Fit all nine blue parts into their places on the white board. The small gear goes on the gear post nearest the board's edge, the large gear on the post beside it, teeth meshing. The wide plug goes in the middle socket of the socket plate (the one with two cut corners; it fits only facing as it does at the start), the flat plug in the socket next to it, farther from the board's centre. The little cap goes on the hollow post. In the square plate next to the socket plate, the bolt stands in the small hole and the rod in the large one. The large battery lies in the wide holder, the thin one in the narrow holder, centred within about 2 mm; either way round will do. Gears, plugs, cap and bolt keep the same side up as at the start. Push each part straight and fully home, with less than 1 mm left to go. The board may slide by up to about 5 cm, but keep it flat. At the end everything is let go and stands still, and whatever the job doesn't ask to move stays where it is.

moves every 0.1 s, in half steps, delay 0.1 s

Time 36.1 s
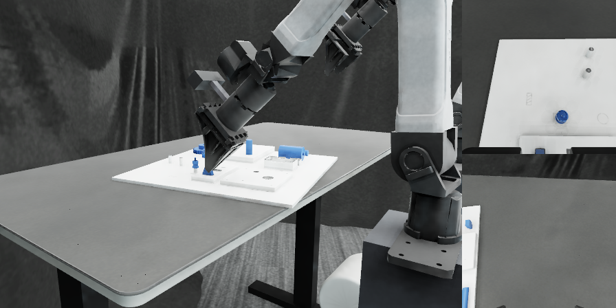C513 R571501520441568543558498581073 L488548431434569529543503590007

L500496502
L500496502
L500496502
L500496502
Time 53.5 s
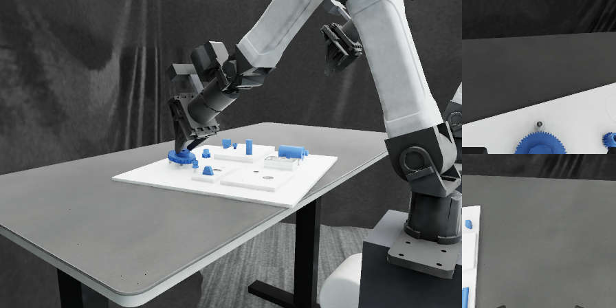C513 R571501520441568543558498581073 L471544458439555557568500573030

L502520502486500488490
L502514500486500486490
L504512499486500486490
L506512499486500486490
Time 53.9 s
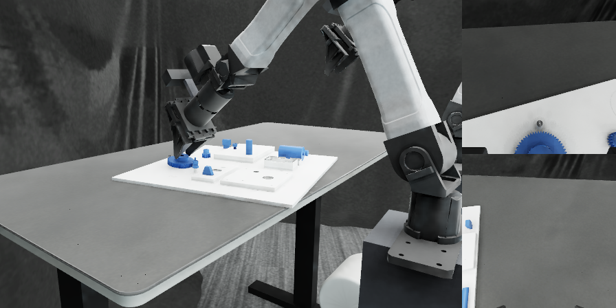C513 R571501520441568543558498581073 L471547458442562554568500573030

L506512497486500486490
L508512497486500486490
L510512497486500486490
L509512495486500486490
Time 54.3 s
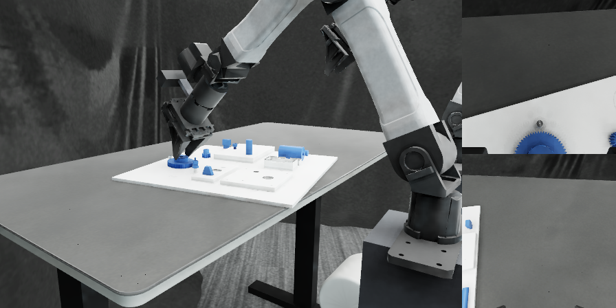C513 R571501520441568544558498581073 L470547459447568550568500573030

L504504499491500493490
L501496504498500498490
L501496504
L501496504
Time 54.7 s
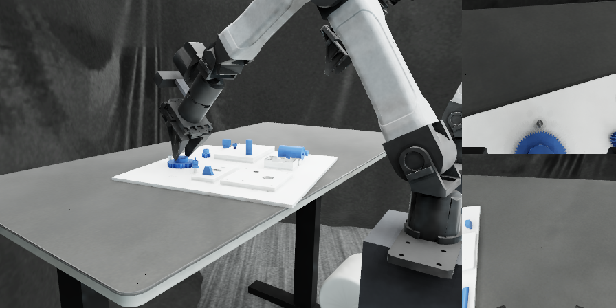C513 R571501520441568544558498581073 L470547459449572547568500573030

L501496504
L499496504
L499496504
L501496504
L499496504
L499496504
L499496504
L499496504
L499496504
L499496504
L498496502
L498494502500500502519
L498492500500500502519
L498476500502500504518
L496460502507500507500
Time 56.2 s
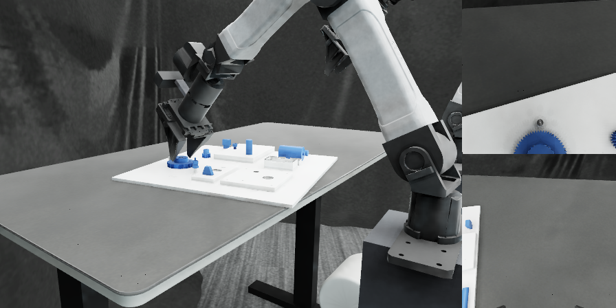C513 R571501520441568544558498581073 L471548458450573547568500573048

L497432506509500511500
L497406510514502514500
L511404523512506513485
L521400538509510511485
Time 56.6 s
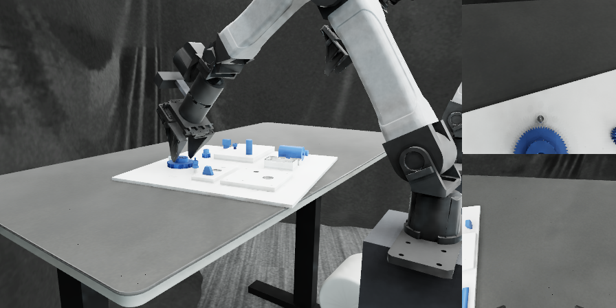C513 R571501520441568544558498581073 L471547458450574546568500573043

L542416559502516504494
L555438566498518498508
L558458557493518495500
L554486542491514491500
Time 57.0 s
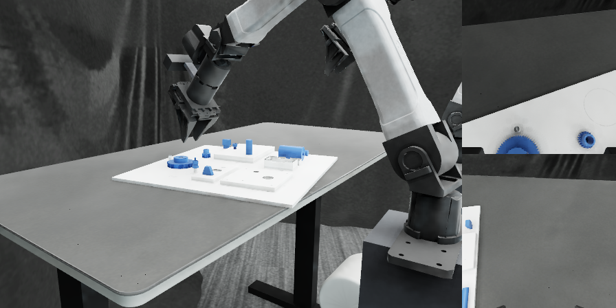C513 R571501520441568544558498581073 L476537466453573550573501568032

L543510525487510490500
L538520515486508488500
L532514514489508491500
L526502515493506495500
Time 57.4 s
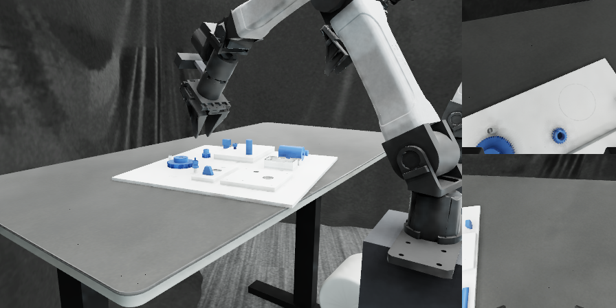C513 R571501520441568544558498581073 L482538471459578548577501564032

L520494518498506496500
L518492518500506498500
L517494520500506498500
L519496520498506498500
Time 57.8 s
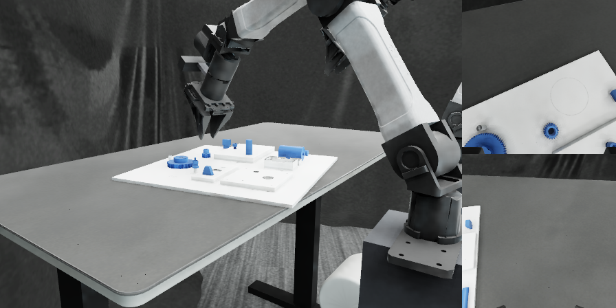C513 R571501520441568544558498581073 L485538472462580546578501562032

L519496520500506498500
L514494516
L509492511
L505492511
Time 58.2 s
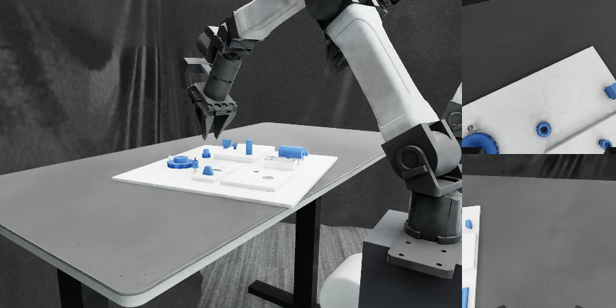C513 R571501520441568544558498581073 L487539474465582545579501561032

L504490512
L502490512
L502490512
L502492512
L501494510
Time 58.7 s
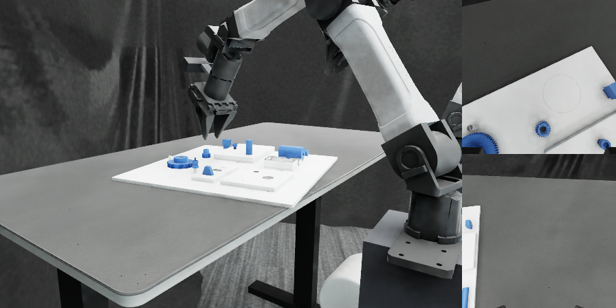C513 R571501520441568544558498581073 L487539474465582545579501561032

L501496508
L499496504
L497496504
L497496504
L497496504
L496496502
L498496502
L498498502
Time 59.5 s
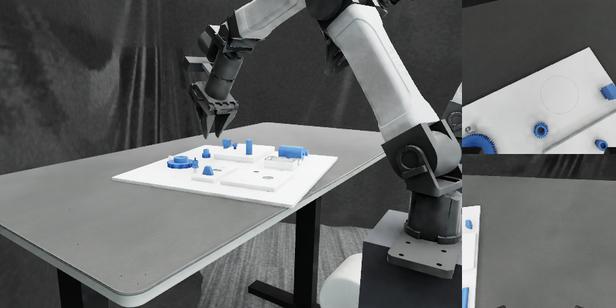C513 R571501520441568544558498581073 L487538475465582546580501560032

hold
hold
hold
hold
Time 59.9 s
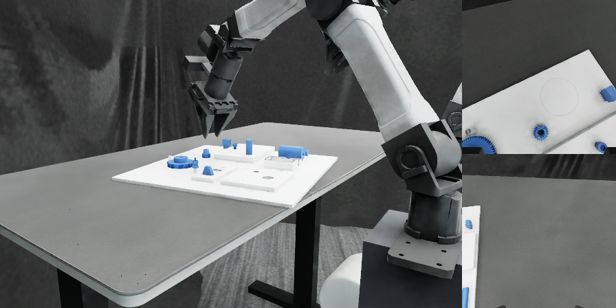C513 R571501520441568544558498581073 L487538475464581546580501560032

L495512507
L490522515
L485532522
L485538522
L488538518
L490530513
